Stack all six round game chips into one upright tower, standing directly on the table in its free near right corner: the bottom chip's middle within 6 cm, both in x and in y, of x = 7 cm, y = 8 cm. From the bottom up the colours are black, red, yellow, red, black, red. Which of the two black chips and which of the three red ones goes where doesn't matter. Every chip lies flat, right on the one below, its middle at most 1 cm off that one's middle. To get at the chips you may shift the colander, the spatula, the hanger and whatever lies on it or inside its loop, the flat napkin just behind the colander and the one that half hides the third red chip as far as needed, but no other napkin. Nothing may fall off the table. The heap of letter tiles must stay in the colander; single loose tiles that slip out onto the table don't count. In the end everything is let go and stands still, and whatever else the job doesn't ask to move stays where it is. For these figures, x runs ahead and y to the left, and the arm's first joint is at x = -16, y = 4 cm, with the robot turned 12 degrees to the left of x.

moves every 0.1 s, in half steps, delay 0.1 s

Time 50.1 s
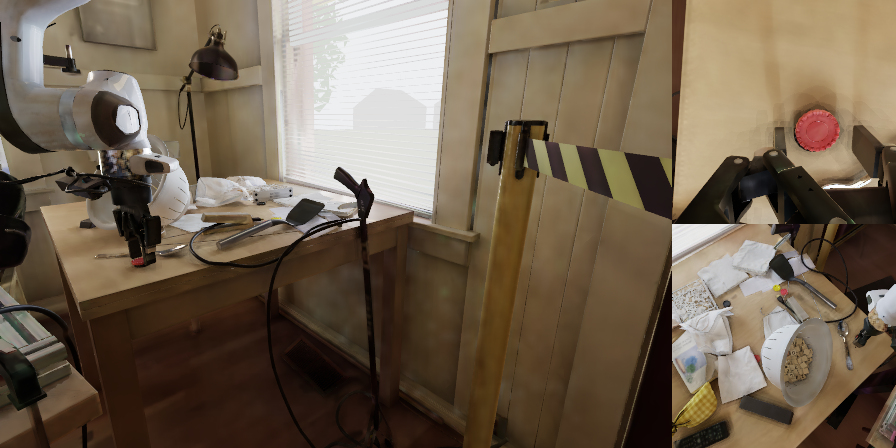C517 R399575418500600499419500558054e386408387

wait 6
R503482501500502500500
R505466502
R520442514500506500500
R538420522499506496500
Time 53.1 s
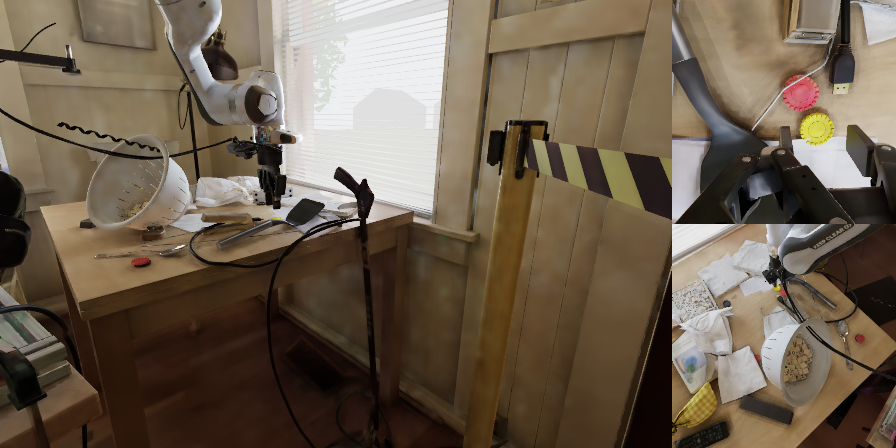C517 R452567498500600502443498582046e408437406

R491510510
R490506508
R489504506
R489504504
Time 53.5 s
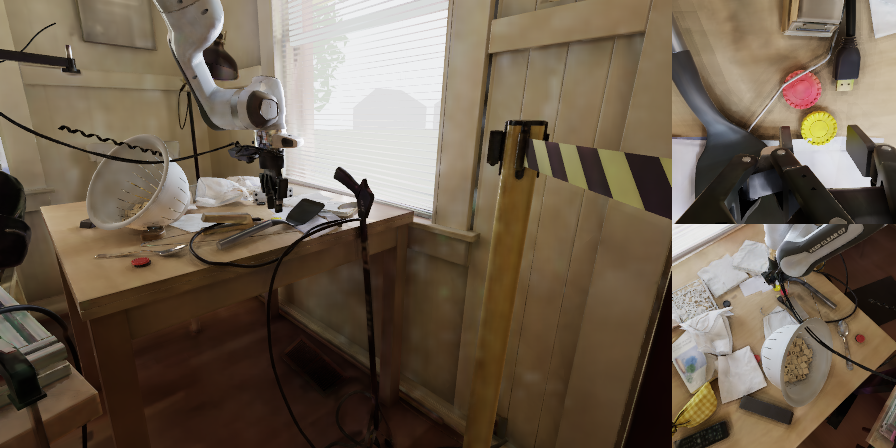C517 R453569499500600502442499582046e408439408

R488504502
R488504502
R488504502
R492502503
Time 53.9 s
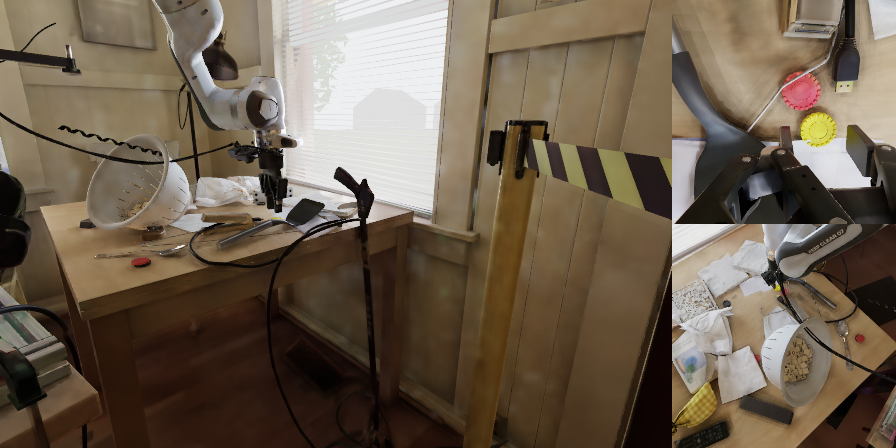C517 R453569499501600500442500582046e408439408

R496502501
hold
hold
hold
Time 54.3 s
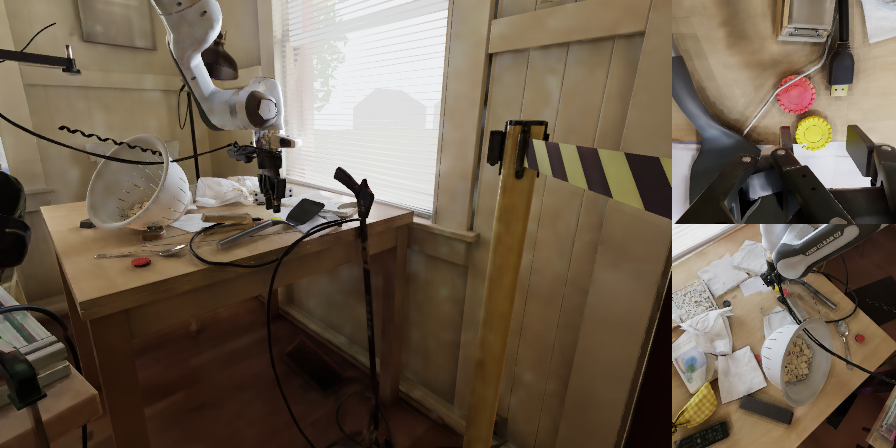C517 R452569499501600499443501582046e407440409

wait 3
R498508501
R500516500
R501526502
R501536504
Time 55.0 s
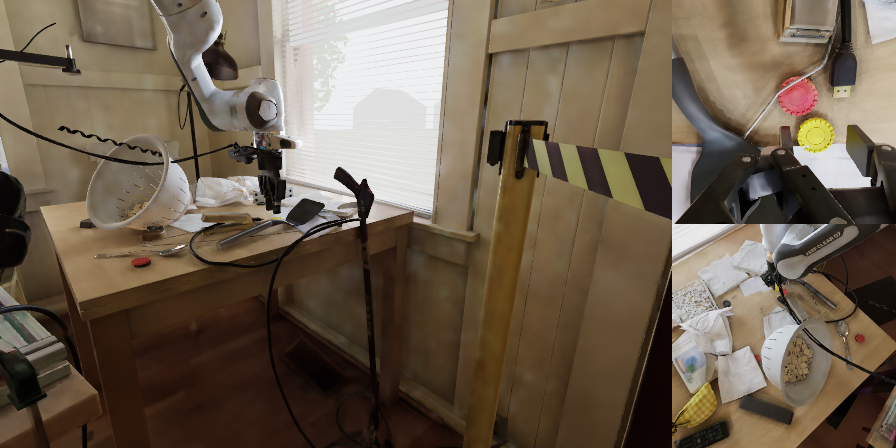C517 R452570499500600499443501582046e407440410

R504534505
R505530507
R507522508
R508516510
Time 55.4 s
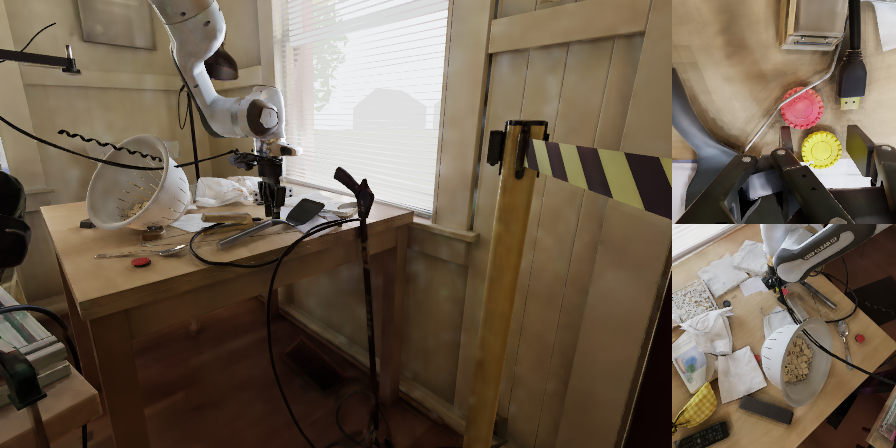C517 R451575498499600498443501582046e408443410

R509510512505498496500
R507508512505498496500
R506506511505498496500
R506504511505496496500
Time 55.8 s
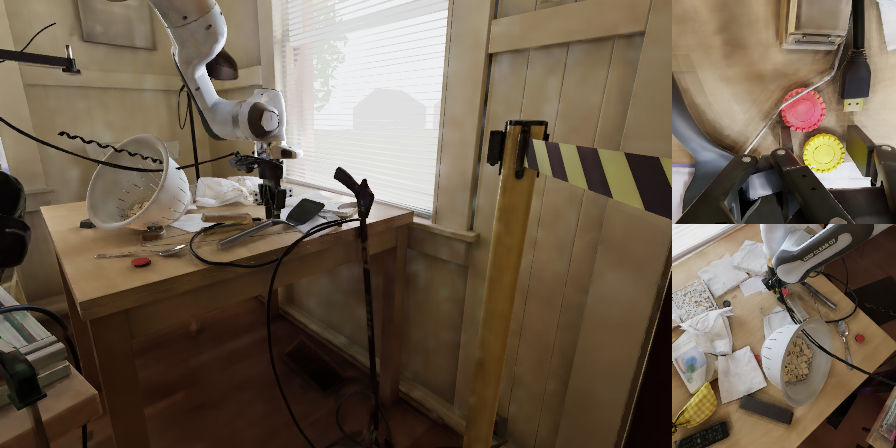C517 R451576498498600498443501582046e409444411

R506504511505496496500
R506504511505496496500
R505504507
R504504505
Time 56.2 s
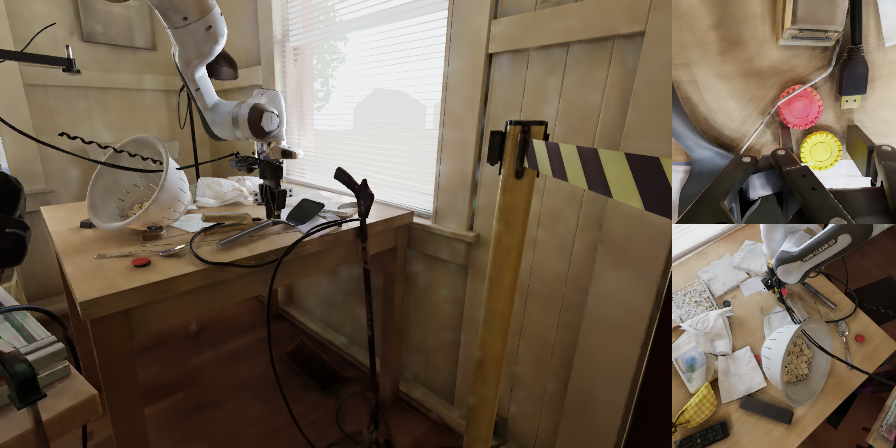C517 R451576499499600499443500582046e409444411

R504502500
hold
hold
hold
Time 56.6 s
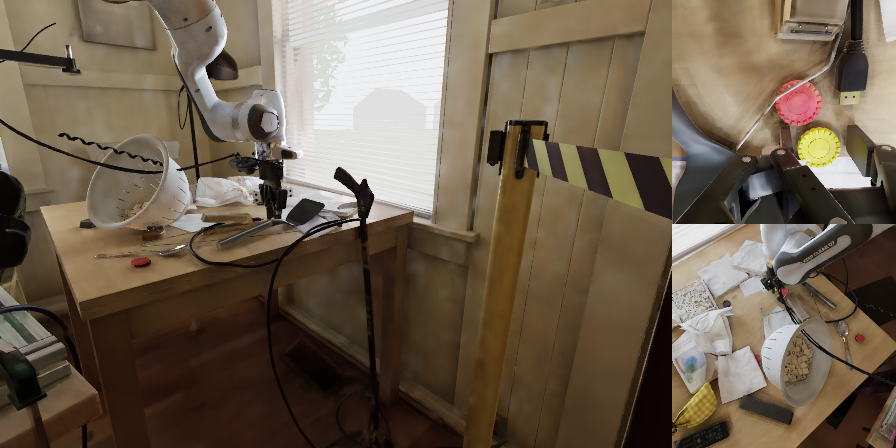C517 R452577500500600500442500582047e408445411

R500502496500500500469
R499502496500500500469
R499500496500502500472
R494502496498502501483
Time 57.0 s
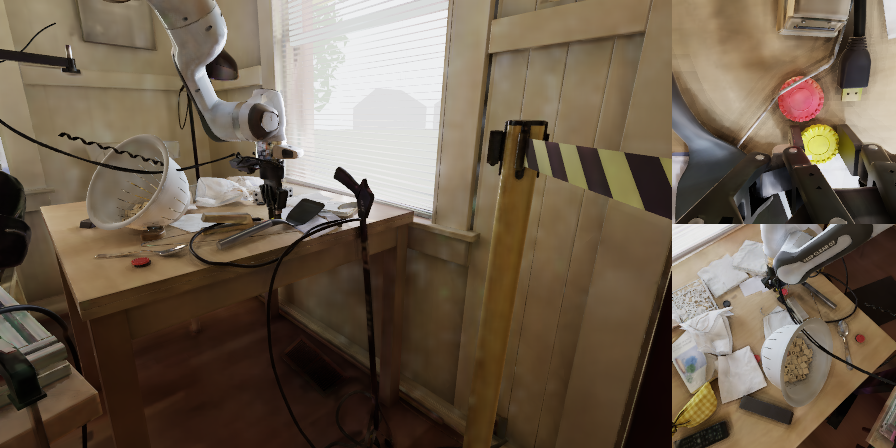C517 R453576500500600500442500581032e408444411

R494502496499502503485
R494502496499502503485
R494502496499502503485
R494502496
R494502496
R494502496
R494502496
R494502496
R494502496
R494502496
R494502496
R494502496
R494502496
R494502496
R494502496
R494478496498498501490
R494452496498496501490
R481416473498492501490
R470380449498486501490
R449382404498482501490
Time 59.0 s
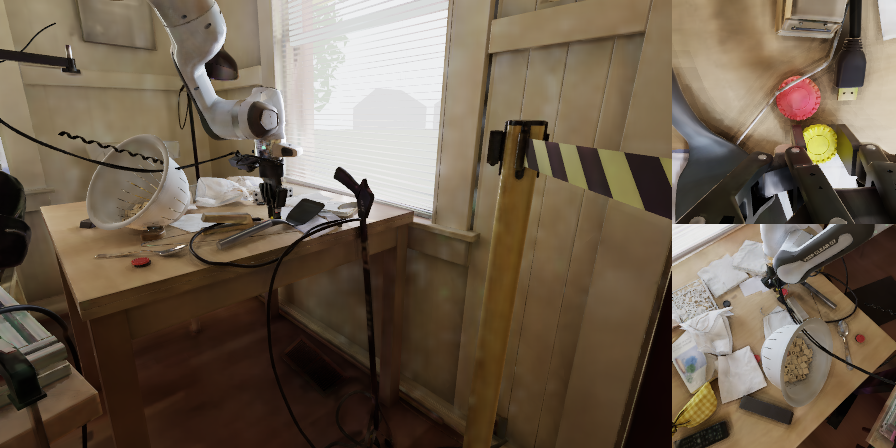C517 R452574500500600500441500581030e408442410

R432396363498480501490
R421426333498480501490
R419448321500480500490
R420464318502480499490
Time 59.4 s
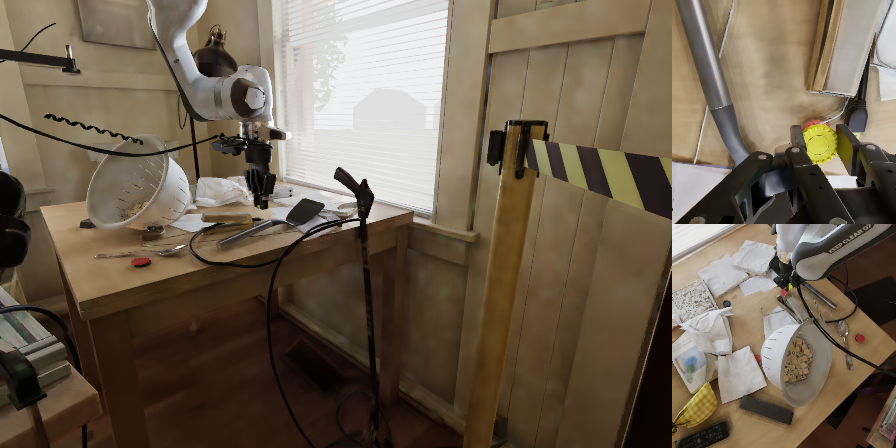C517 R444563484499600498434501575030e404427400

R424470319504480499490
R425472325506480498490
R422472330505480496490
R411474341504480494490
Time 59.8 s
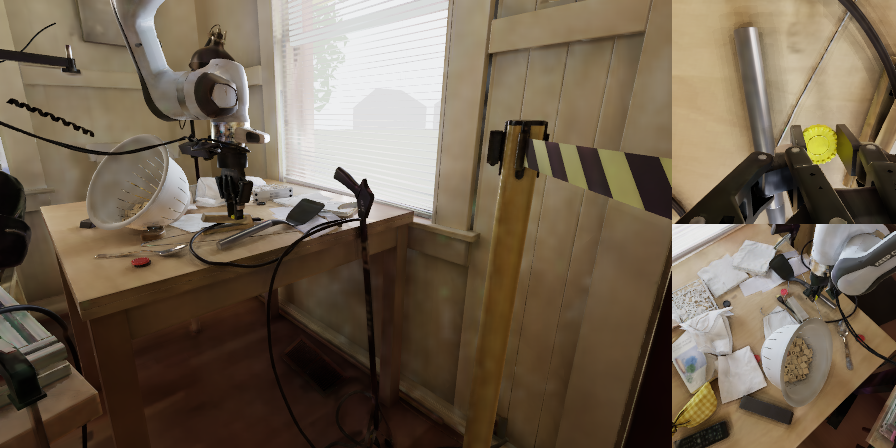C517 R434564459497600498427500569030e398415389

R400476351504480494490
R389478362504482494490
R386482370506482493490
R389484373505486492490
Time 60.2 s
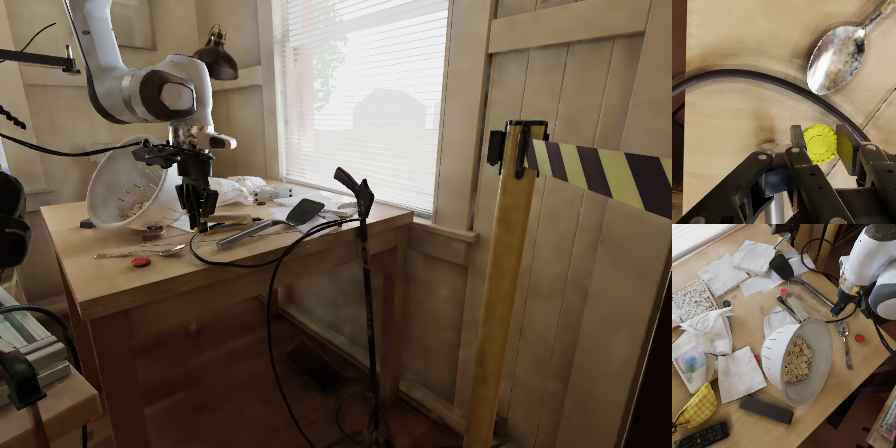C517 R418565438496600498422498562030e389407381

R392486376505492492490
R414498393503496490490
R436508413503496490490
R468510448505498490490
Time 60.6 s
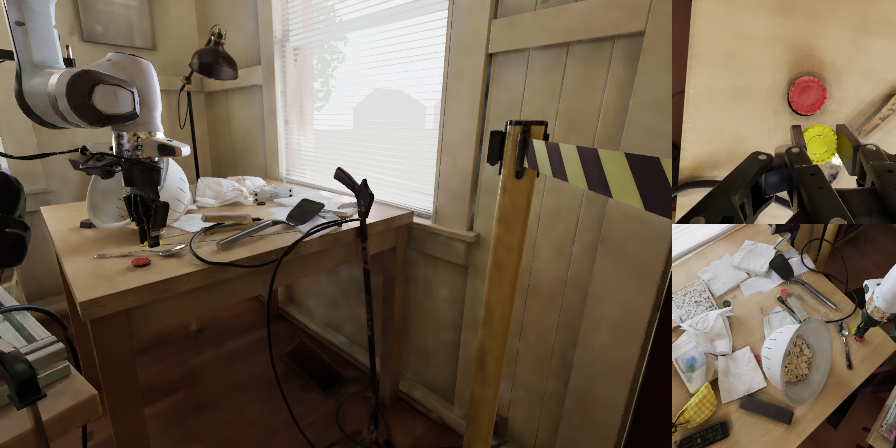C517 R400567421496600498419498559030e381403377

R486510480506500493490
R496508501505502496490
R502508516505502496490
R506506521505502496490
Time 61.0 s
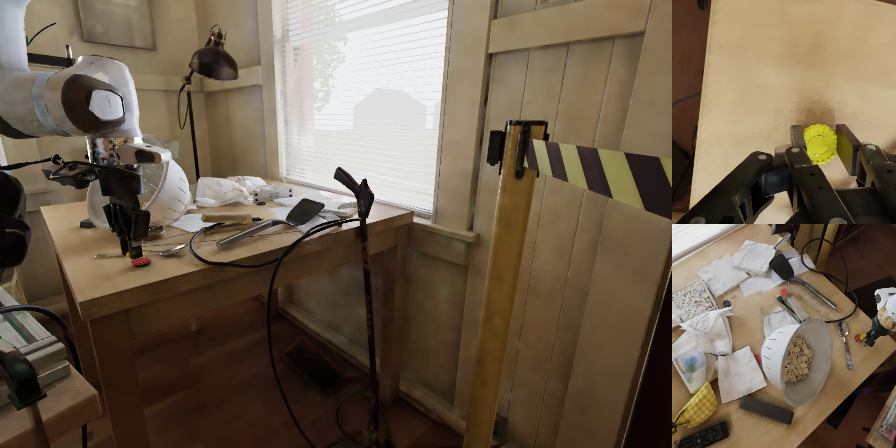C517 R396570413499600498419500558030e382403377

R508506523
R510504522
R510502522
R510500522
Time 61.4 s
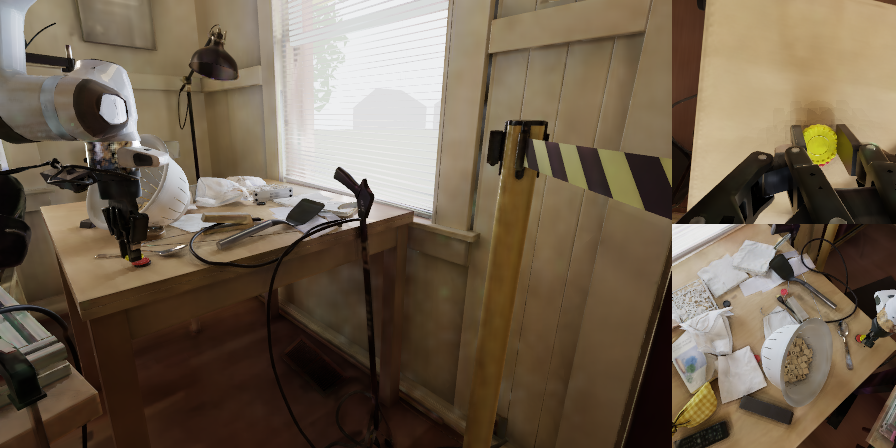C517 R396571413499600498419501559030e383404379

R510496522
R510496520
R510494520
R508494516
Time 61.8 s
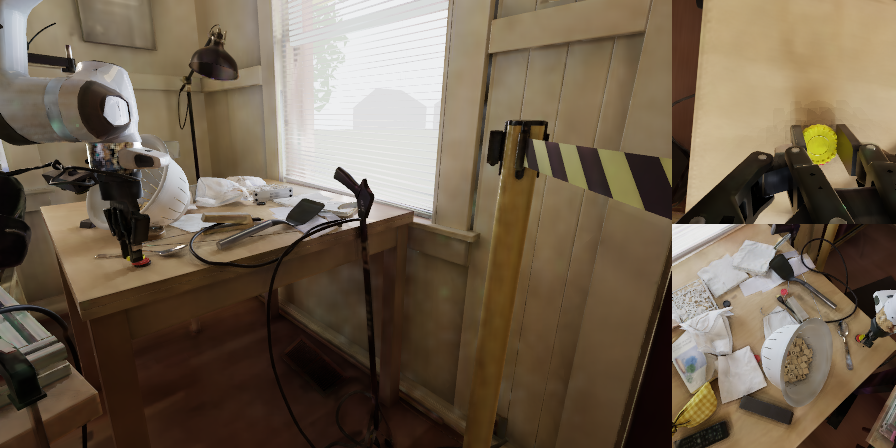C517 R397572414499600498419500559030e384405380

R504496511
R502498506
hold
hold
